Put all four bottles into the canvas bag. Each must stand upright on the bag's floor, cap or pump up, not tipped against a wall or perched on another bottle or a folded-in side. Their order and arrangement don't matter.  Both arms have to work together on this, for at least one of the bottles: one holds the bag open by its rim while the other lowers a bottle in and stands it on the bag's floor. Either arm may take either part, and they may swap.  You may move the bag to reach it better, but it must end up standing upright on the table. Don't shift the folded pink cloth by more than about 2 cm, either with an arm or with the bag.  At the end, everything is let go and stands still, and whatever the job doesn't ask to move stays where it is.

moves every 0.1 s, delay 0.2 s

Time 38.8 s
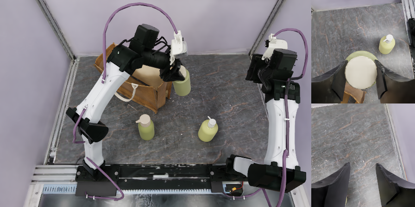C561 R597657376516550585598500482043 L523644364591540504499512401047

L503519506497499504490
L503518506497499504490
L502513505498499503490
L501509504499499503490
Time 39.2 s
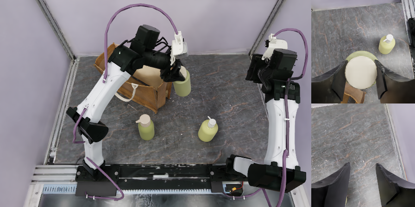C561 R597657376516550585598500482043 L524646365591541504499511401047

L500506503
L499503502
hold
L498498499
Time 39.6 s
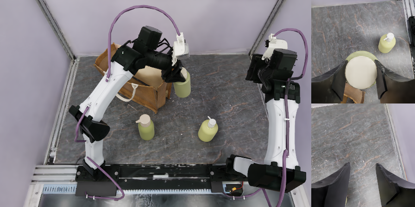C561 R597657376516550585598500482043 L525649366590543503499509400047

L498497498
L499496499
L500495499
L500495499
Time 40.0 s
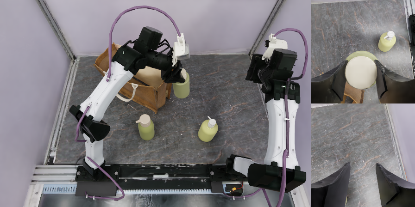C561 R597657376516550585598500482043 L524650366589545504500508400047

L500495499
L500497499
L500497500
L500497499
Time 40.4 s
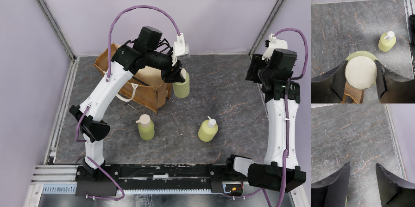C561 R597657376516550585598500482043 L524650366589544504500509400047

L495490500501499498490
L489484501501497498490
L476470503502494496490
L464456505503490495490
L451451510504488494490
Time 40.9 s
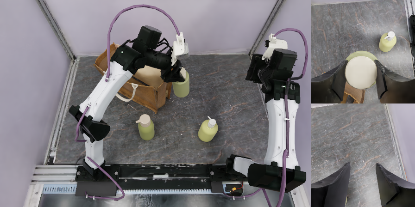C561 R597657376516550585598500482043 L523647367590544506501510401047

L442449512504486493490
L443462514503488495490
L448473513501491496490
L460482509501495497490
